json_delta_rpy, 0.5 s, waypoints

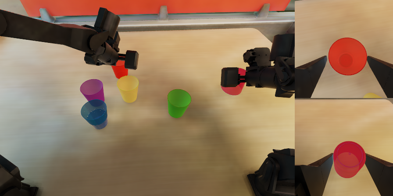R 339 -354 83, 75 -3 -66, -3 -100 1, 57. L 445 89 80, 62 -16 -76, -24 -97 1, 86. Camera -55 -1 465, 63 -3 -77, -5 -100 0

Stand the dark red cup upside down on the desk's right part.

{"right": {"position": {"x": 3.1, "y": -4.0, "z": -15.8}, "rotation": {"roll": -0.1, "pitch": 0.0, "yaw": 0.0}, "grip": 0.60}, "left": {"position": {"x": 12.7, "y": -2.2, "z": -19.8}, "rotation": {"roll": -0.1, "pitch": 0.0, "yaw": -0.1}, "grip": 0.99}}
